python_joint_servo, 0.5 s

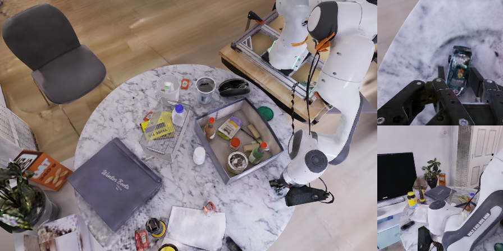R joints 47 49 -7 -101 10 150 156, 496 407 15, 0 0 -100, 83 -55 0, 38. Camera 953 323 1073, -31 -34 -89, -73 68 0
arm.servo_j([0.812, 0.855, -0.130, -1.762, 0.175, 2.614, 2.725])
arm.gripper.move(0.038)

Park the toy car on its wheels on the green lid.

arm.servo_j([0.886, 0.782, -0.202, -1.808, 0.241, 2.573, 2.622])
arm.gripper.move(0.000)
